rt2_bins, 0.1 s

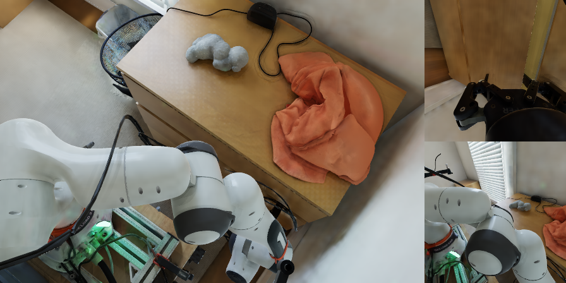R 380 -444 -321, 84 0 -54, 54 -1 84, 88. Camera 98 -351 938, 27 19 -94, 57 -82 0

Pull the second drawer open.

0 121 128 128 128 128 129 0
